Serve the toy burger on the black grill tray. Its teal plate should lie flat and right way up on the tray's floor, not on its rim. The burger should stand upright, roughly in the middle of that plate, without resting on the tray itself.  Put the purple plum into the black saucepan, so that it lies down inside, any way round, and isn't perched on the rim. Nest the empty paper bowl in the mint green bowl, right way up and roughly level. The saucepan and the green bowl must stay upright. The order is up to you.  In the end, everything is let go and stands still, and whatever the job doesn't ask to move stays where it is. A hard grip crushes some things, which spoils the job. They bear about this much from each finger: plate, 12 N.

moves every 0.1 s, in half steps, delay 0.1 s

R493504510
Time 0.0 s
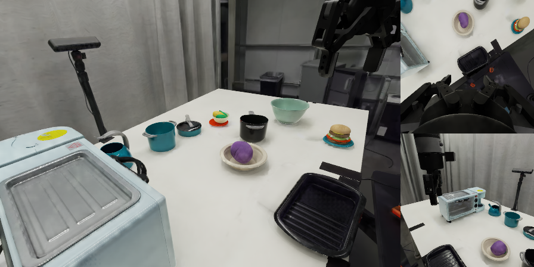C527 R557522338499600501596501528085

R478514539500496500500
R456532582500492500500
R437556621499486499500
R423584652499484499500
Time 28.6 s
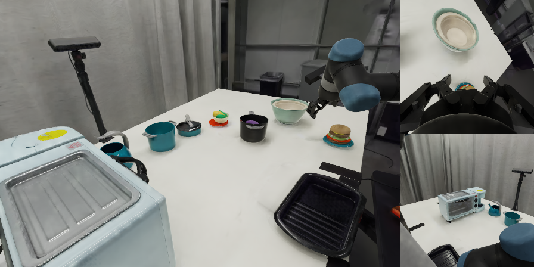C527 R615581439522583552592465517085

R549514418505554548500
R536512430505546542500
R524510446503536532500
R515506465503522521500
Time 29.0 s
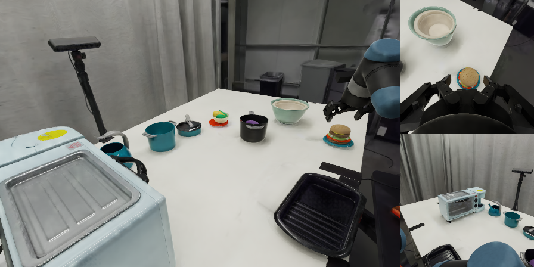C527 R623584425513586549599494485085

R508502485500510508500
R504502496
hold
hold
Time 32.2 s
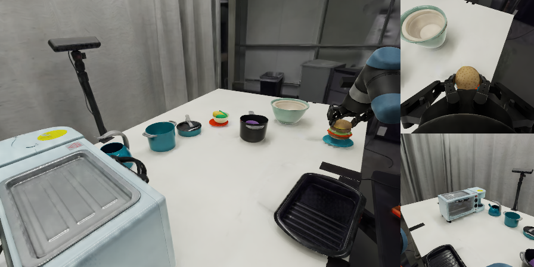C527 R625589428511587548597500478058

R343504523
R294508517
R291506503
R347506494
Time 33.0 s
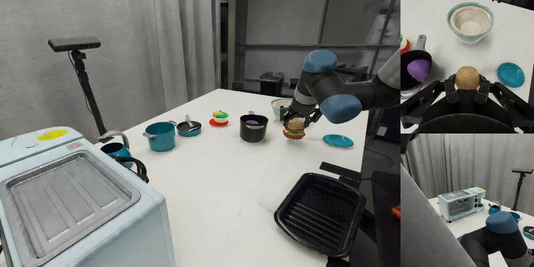C527 R583590431511587549597500478058

R501504499
R501504499
R499504499
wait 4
R500510500
R500530500
R500538500
R501526499
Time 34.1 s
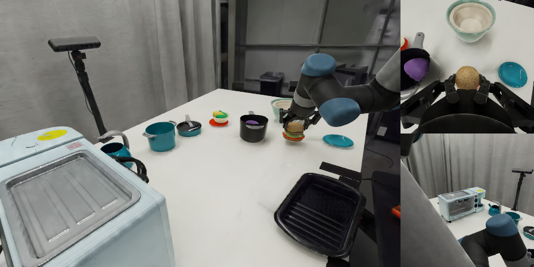C527 R583593431511587549597500478058

R501510499
hold
hold
hold
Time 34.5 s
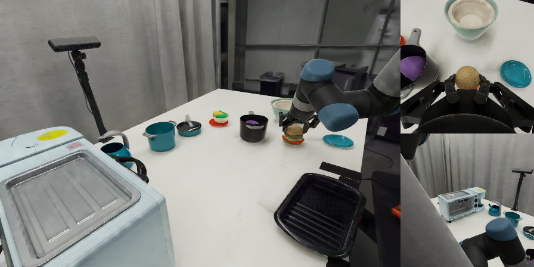C527 R583595431511587549598500478058

hold
R500500500500500500520
R500500500500500500520
R500500500500500500520
R500500500500500500514
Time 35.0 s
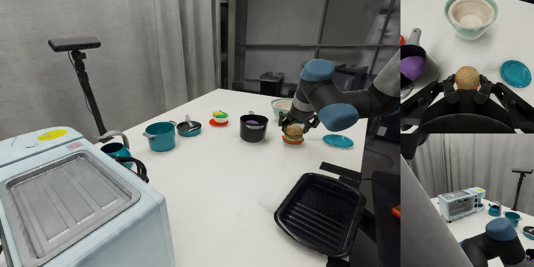C527 R583595431511587549598500478070

hold
hold
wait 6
R500488500
R500476500
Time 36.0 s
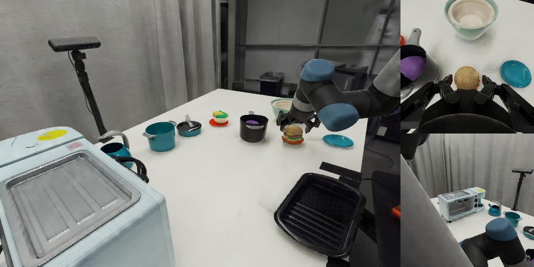C527 R583595431511587548598500478078

R500470500
R501468501
R500466503
R500466503
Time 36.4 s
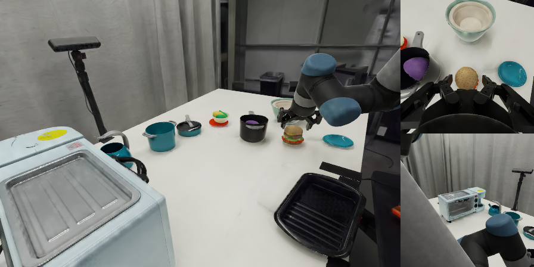C527 R584591430511587548598500478078

R499466504501500501460
R499464504501500501460
R499462504503500500460
R499460504503500500467
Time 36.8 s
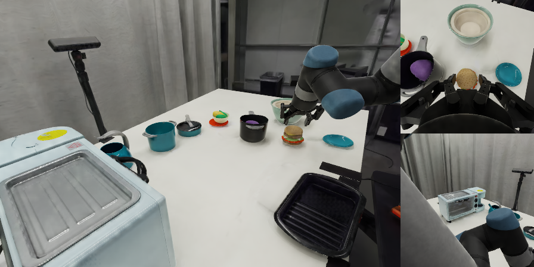C527 R584586430511587548598500478053

R499460504503500500483
R499460504500500500492
R500472503
R500484503
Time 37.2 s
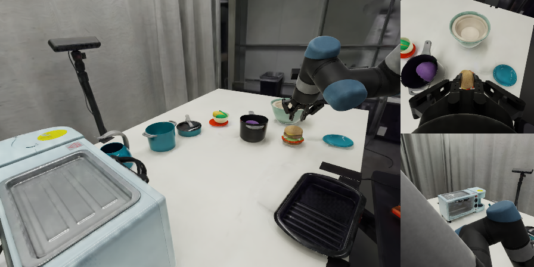C527 R584581431511587548597500478028

R497492503
R497492503
R499492501
R500494503
R500496503
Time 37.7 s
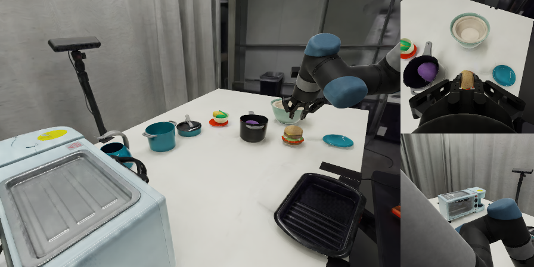C527 R583580431511587548597500478028

hold
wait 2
R535518499497500495500
R617560492486502480500
R687598477474502469500
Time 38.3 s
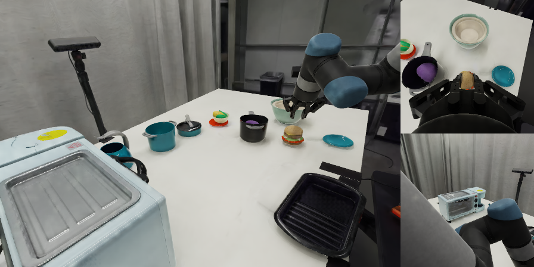C527 R587581431513587547597497478028

R677594470472502472500
R595552478484500485500
R526518491496500496500
R501506496
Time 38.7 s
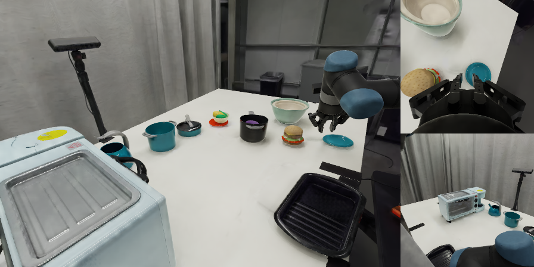C527 R612593428526589536596481478028

R501506496
R500506494
R498506496
R500504497
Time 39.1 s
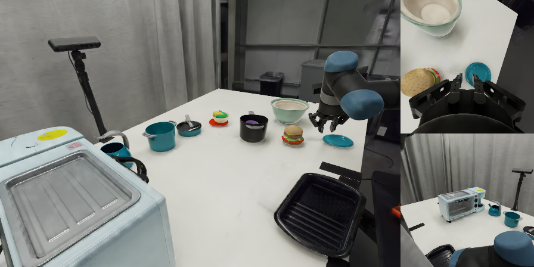C527 R612593427526589536596481478028

hold
hold
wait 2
R506520508
R517558523
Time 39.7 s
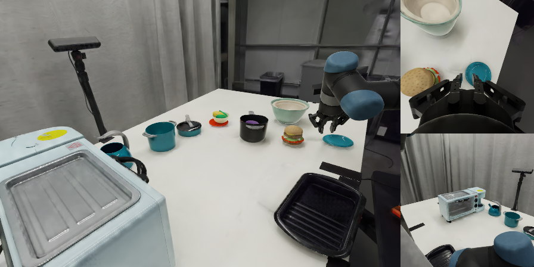C527 R612594427526590536596481478028

R521574530
R515550519
R506514508
hold
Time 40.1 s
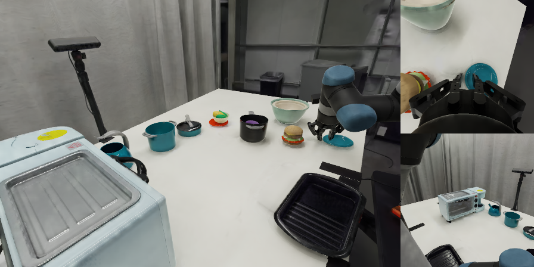C527 R615604431526590536596481478028

R502498504
hold
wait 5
R500500500500500500472
R500500500500500500472
